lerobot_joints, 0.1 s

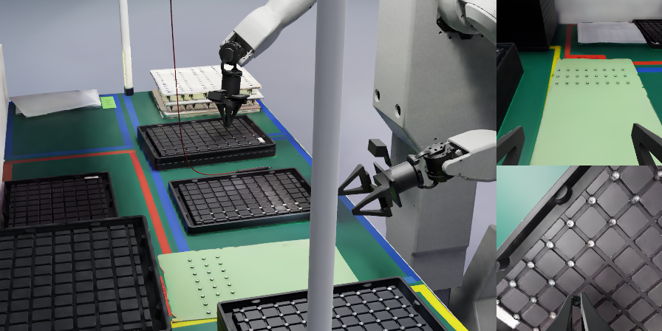R joints -57 -90 91 103 -40 -35 33, 411 -519 95, 13 14 -98, 75 -67 0, 8. L joints -50 4 9 -140 8 19 5, 334 270 190, 95 -2 -32, -2 -100 0, 89. Camera 916 1650 891, -23 -89 -39, -97 25 0
{"right_j1.pos": -57.0, "right_j2.pos": -90.2, "right_j3.pos": 91.5, "right_j4.pos": 102.7, "right_j5.pos": -40.3, "right_j6.pos": -35.2, "right_j7.pos": 33.4, "right_grip.pos": 8, "left_j1.pos": -50.0, "left_j2.pos": 3.8, "left_j3.pos": 9.1, "left_j4.pos": -139.5, "left_j5.pos": 7.7, "left_j6.pos": 18.9, "left_j7.pos": 4.6, "left_grip.pos": 99}

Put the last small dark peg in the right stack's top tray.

{"right_j1.pos": -56.7, "right_j2.pos": -89.4, "right_j3.pos": 92.0, "right_j4.pos": 99.9, "right_j5.pos": -39.4, "right_j6.pos": -33.4, "right_j7.pos": 34.5, "right_grip.pos": 3, "left_j1.pos": -50.0, "left_j2.pos": 3.8, "left_j3.pos": 9.4, "left_j4.pos": -139.7, "left_j5.pos": 7.8, "left_j6.pos": 18.9, "left_j7.pos": 4.6, "left_grip.pos": 99}
